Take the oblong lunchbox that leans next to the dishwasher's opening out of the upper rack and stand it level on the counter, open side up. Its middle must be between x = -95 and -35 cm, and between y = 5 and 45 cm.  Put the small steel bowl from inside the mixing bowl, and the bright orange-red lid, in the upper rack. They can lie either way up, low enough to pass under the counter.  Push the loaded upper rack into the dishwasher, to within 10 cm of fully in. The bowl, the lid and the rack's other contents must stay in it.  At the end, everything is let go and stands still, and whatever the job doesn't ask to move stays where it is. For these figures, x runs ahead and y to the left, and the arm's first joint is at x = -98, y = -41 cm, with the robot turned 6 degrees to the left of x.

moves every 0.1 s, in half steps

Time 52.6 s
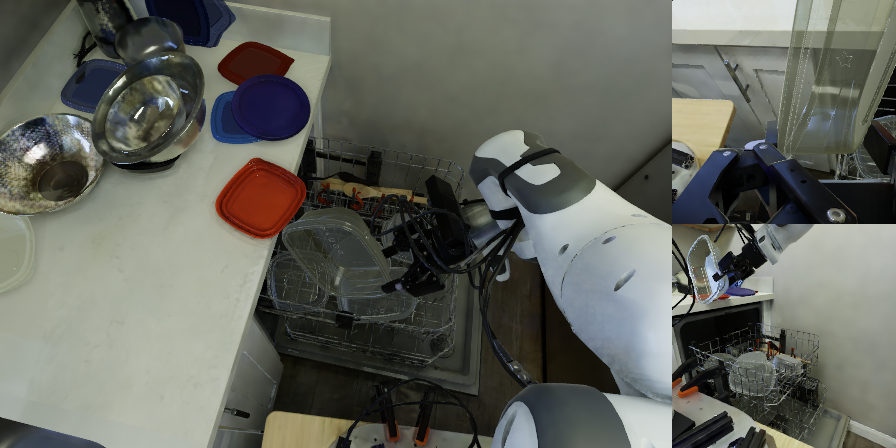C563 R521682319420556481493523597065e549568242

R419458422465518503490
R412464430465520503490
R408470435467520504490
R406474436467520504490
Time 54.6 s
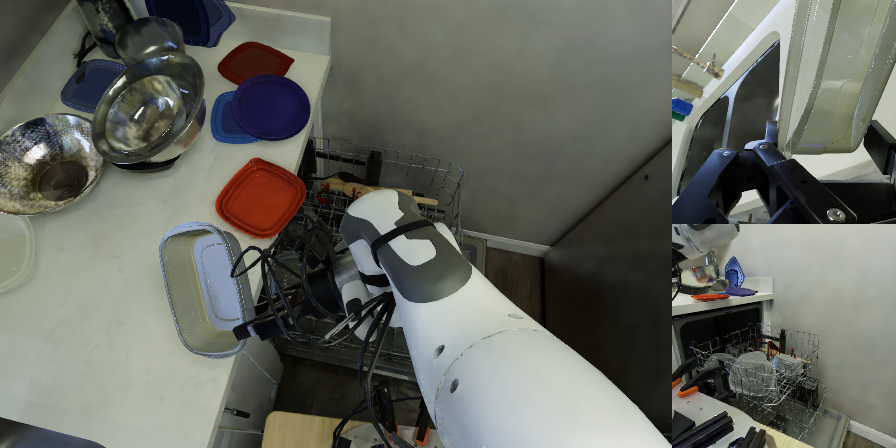C563 R461671294409534477514578562065e539566223

R443504468478514497490
R442504465478514497490
R439502468476516496490
R429502467473518497490
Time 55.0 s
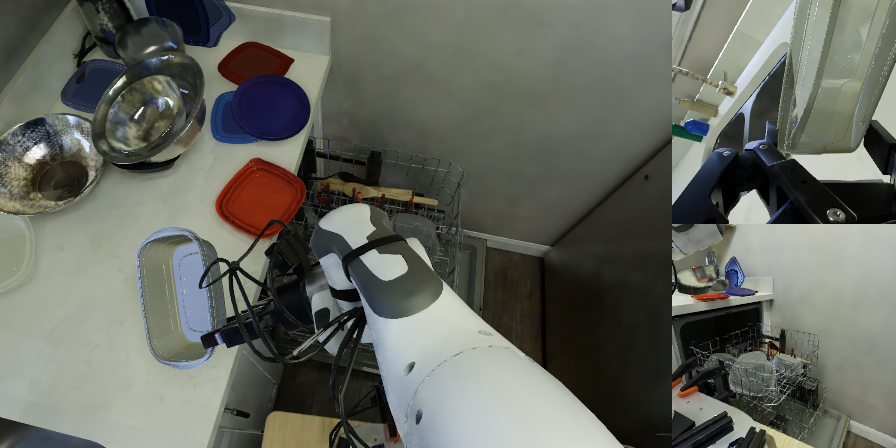C563 R452670291407531478515583553065e538566222

R446506471479514495490
R443508470478514497490
R440508473475516498490
R427510473471518498490
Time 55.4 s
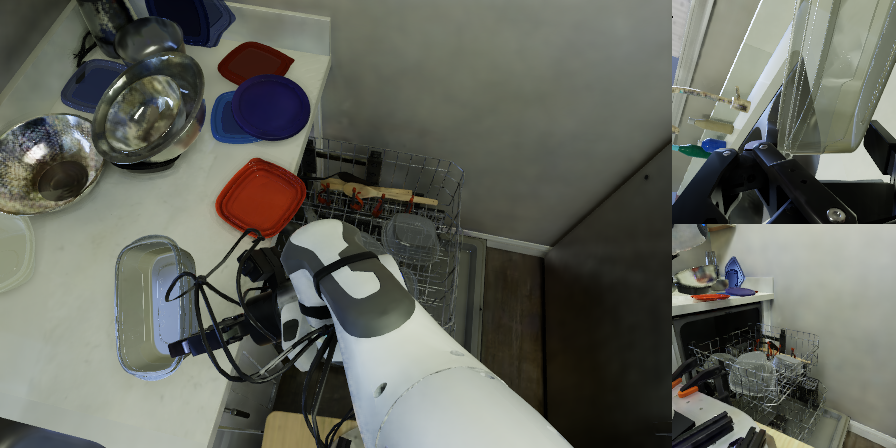C563 R439668286406527480517590541065e537566222

R420526475469518498490
R415540482467518497490
R431542491472516497490
R439560505471516498490
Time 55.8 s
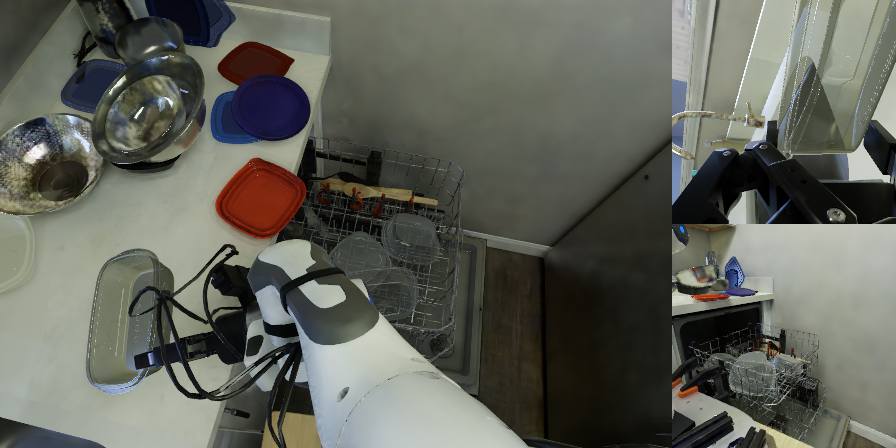C563 R427671281404524483519594527065e534566226

R446576515471516498490
R462568519477512499490
R475570517486508497490
R487566514494506498490
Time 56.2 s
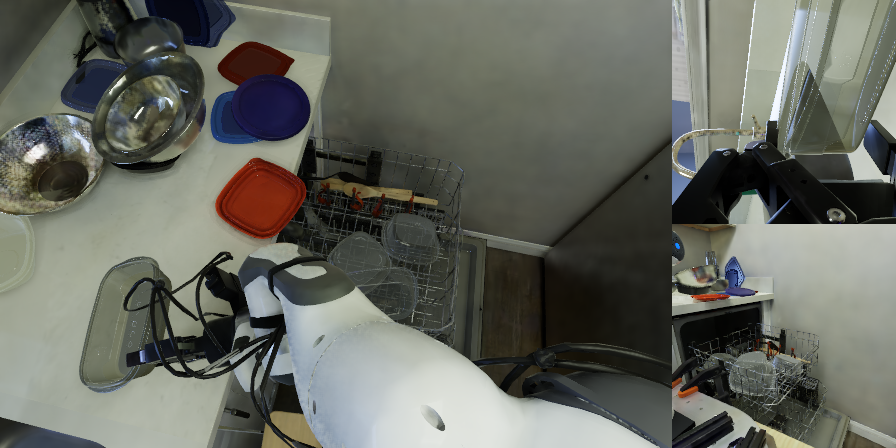C563 R422677282404522485519597515065e531568237

R494558511
R499548508
R502536507
R503526510504502495490
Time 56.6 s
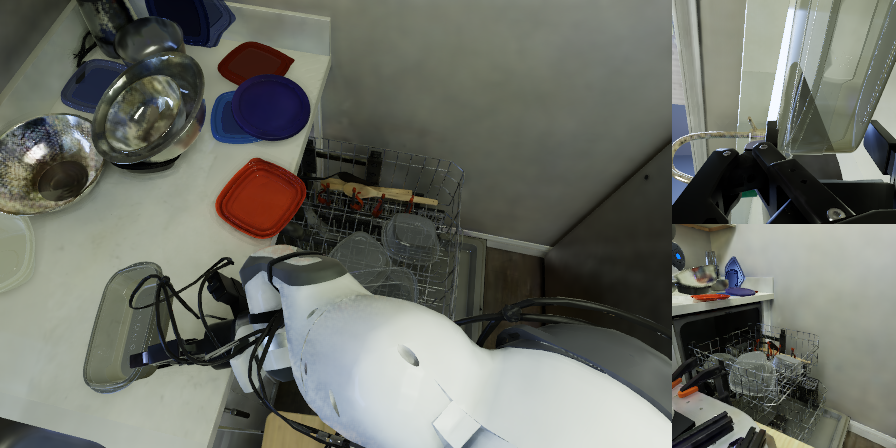C563 R421683282403521485519597513065e530570244

R499526508504502482514
R495526509504502470506
R491536501503502461513
R489540494501500454508
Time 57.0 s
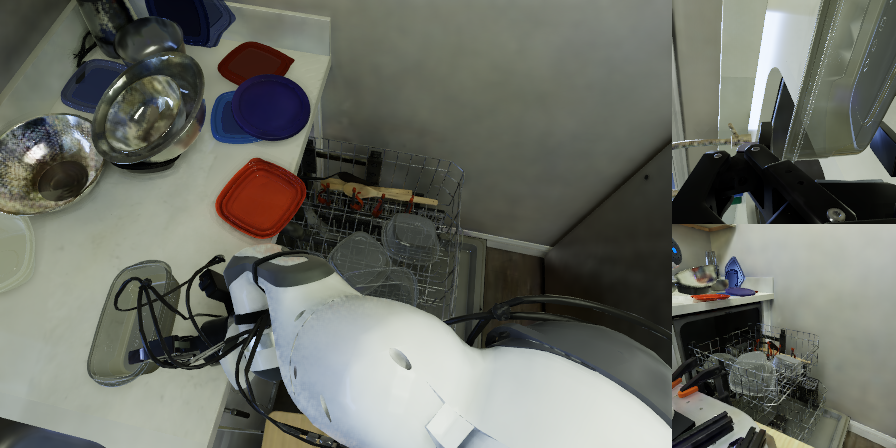C563 R419687284406532487530594514076e528570244

R497544490500498451509
R507546492498498451500
R527538496498500451500
R545532498500500451500
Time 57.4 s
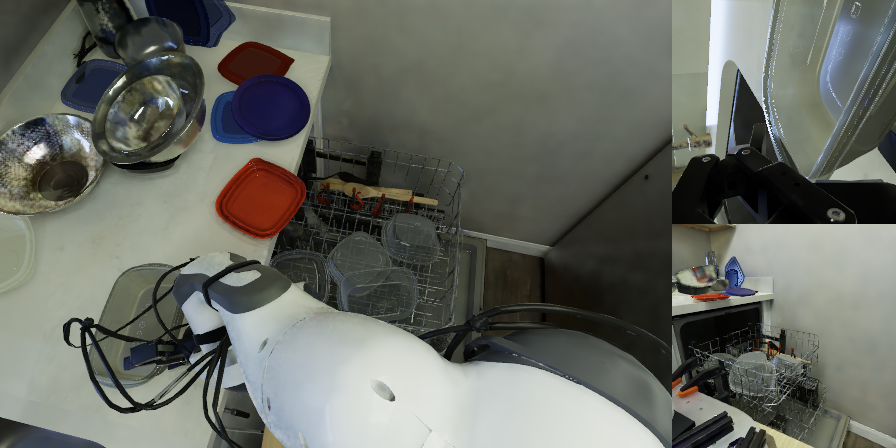C563 R418693283416552485550585513082e527570242

R553516499500502462500
R555502500502502475500
R553496499503502484500
R554498495502502488500
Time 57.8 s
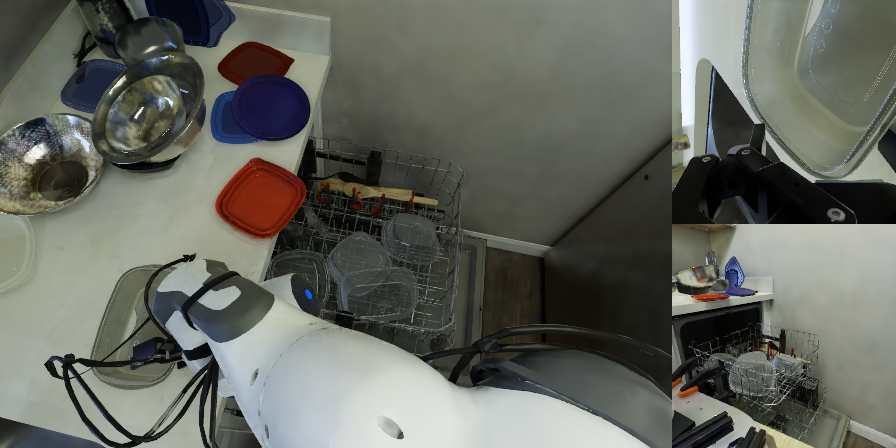C563 R421694283421560484558580512082e528569239

R554500495502502488500
R554500497501502490500
R552498497503500492500
R552498497503500492500
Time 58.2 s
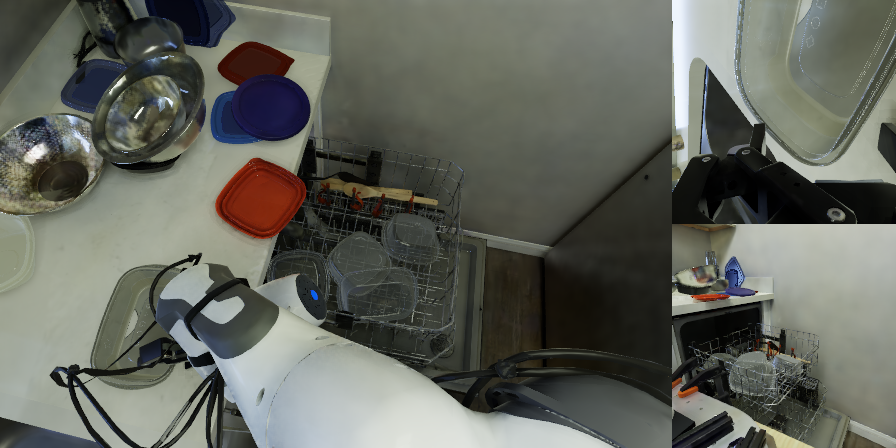C563 R425693283423562485561579512082e529568235

R546498497500500494500
R540500495
R534500495
R531502496
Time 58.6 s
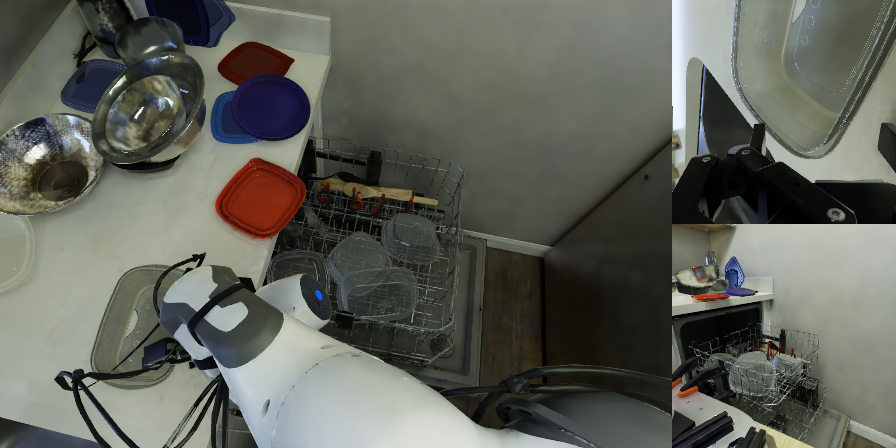C563 R427693283423563486562578513082e530568233

R529502495
R528502497
R524502498
R518500498
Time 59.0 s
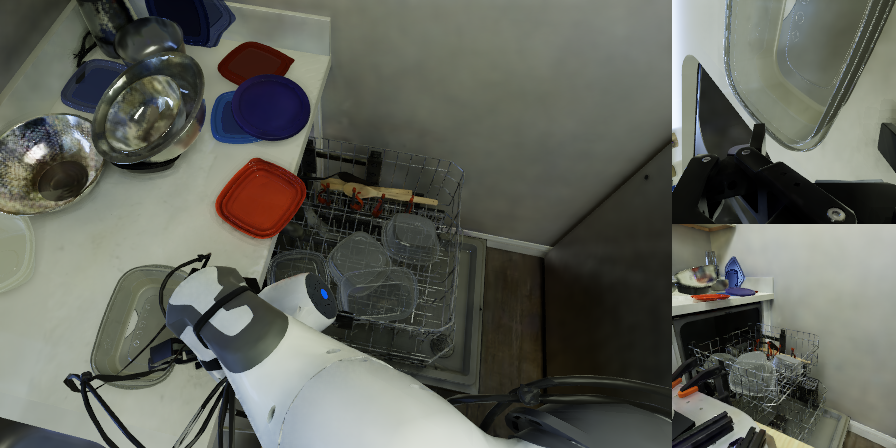C563 R429693283424564485562577512082e530567232

R509498499
hold
hold
R496500501
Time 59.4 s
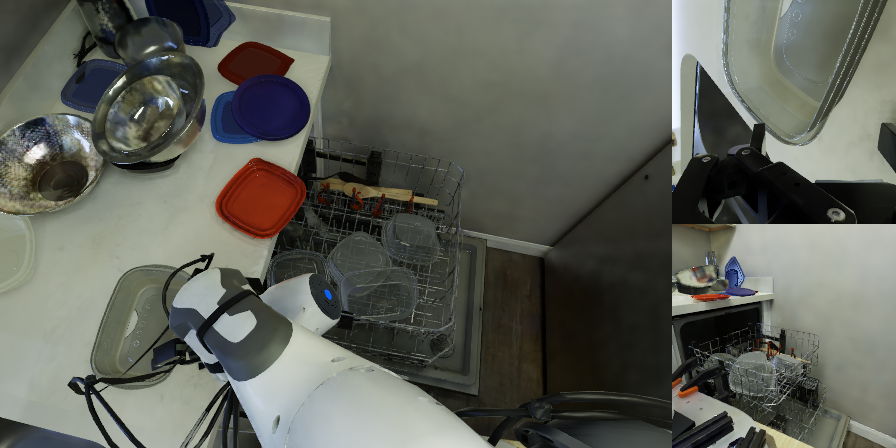C563 R431692282425564486563577512082e531567230

R496502501
R496502499
R496502499
R496502501
R496502501
R496502501
R496502501
R496502501
R496502501
R496502501
R497502501
R497502503
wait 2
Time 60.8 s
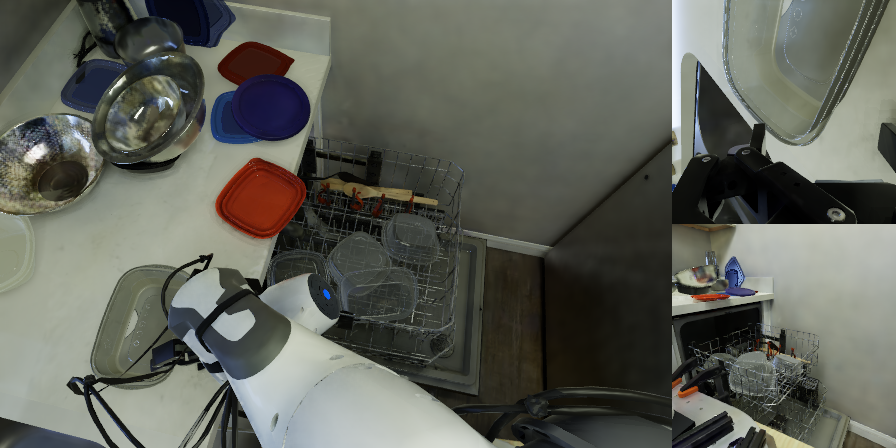C563 R431693282425564485563577512082e531567230

hold
hold
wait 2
R520474505511492491495
R537446509521484482495
